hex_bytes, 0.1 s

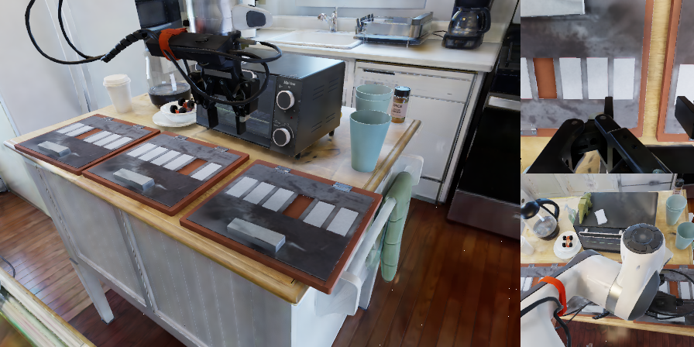R -72 246 575, 1 100 1, -84 0 54, 62. Camera 410, -2 52 85, 100 3 0

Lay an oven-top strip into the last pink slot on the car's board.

7FC7FE8018008008004DE
